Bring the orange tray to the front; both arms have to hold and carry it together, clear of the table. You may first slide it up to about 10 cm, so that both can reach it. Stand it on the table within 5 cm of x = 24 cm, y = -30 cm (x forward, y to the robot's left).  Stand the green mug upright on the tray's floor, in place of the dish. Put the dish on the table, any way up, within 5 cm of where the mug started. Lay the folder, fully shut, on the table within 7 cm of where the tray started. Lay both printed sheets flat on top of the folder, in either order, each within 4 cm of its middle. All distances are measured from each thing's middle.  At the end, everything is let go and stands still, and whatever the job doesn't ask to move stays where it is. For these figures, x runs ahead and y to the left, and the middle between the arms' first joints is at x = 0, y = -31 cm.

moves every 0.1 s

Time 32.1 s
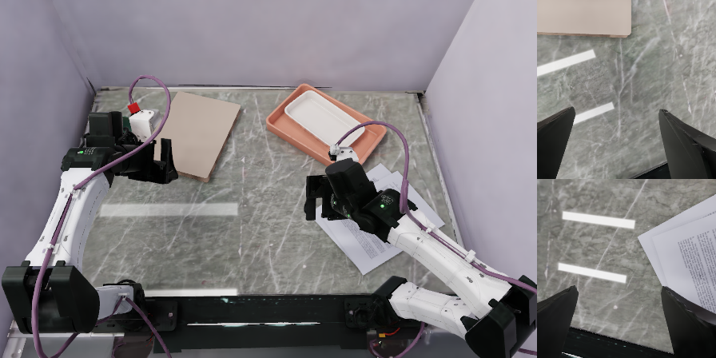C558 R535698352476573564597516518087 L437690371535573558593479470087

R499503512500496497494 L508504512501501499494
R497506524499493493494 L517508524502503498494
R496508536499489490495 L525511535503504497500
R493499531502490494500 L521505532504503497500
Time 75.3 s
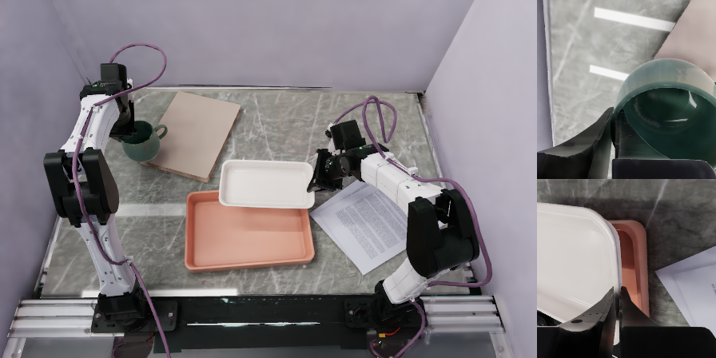C558 R532715375459584534590544500006 L400707410472587541596522519007

R523491516499491501496 L532486479504503501494
R527492519498491502496 L536490472503504501494
R522492516498492502496 L531488475503504500494
R523493515498492502496 L531485477505503500494
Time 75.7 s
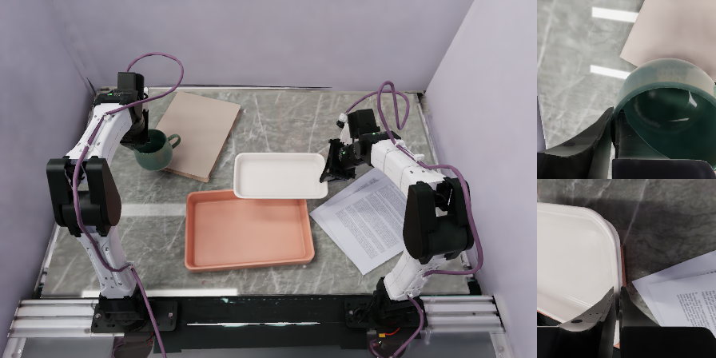C558 R541715382458585533590543503006 L410708403474587541596523514007

R522493514498491502496 L531486478506502500494
R525494517497490503496 L535490473505502500494
R521494512497492503496 L531491477503502500494
R523495512497492503496 L531491477503502500494
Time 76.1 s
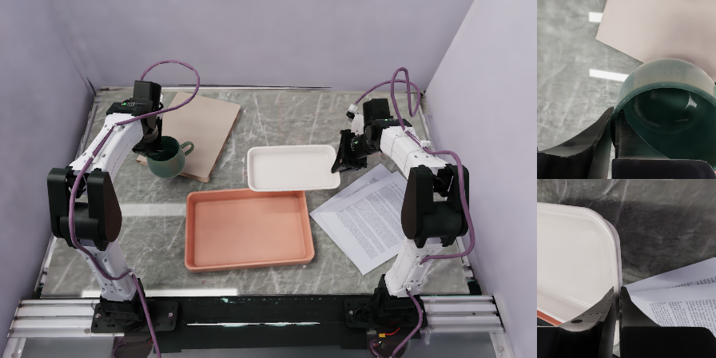C558 R550716390458585532590542507006 L420707397476586544597522510007

R522495511497492503496 L530492476503501500494
R525494515496491504496 L533495468502501501494
R519494510496492504496 L528494472
R522495509496493504496 L529493473502501500494
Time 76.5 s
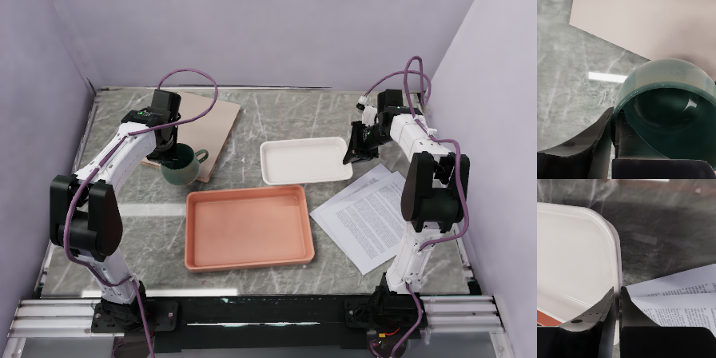C558 R559717398457585531590542511006 L431707391478586546597522506007

R521495508495492504496 L527494472502501500494
R524494512495492505496 L530497466501501501494
R517494508495493505496 L525497470
R509494496495495505496 L526497470500501501494
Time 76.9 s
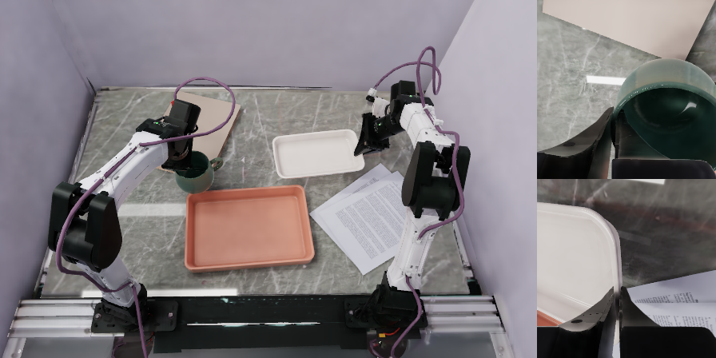C558 R568718406456585530590541515006 L442706385481585549598521502007

R498493485494495505496 L524498469500500502494
R491491484494496505496 L527500463500500502494
R489490486495496506496 L522500466
R490490487495497506496 L522499467499500502494
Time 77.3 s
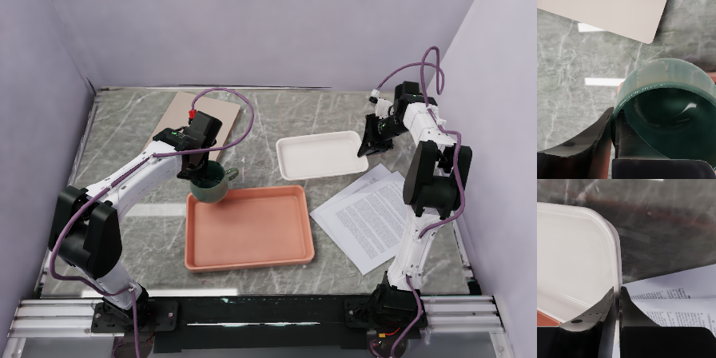C558 R569718405456585528590541515006 L452707378483585550598520498007

R490490488495497506496 L520498468499499502494
R491491489496498505496 L524499465499500503494
R493494490496498504496 L519499468
R495498491496499502496 L519500468499501503494
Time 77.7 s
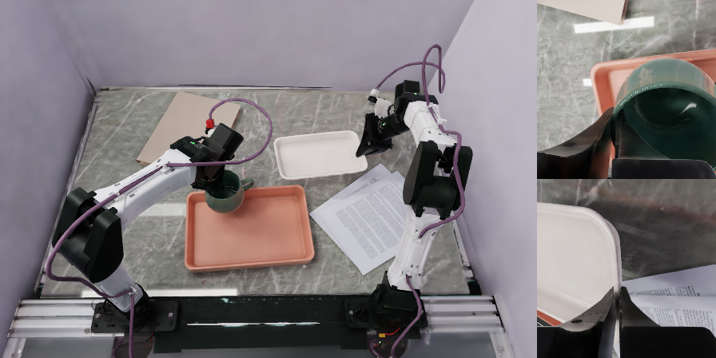C558 R568716404452584526588545516006 L463707371486585550598520494007

R497499494 L518501469500501503494
R499499497 L521501467500501504494
L522512467499501504494
L519522469499499504494
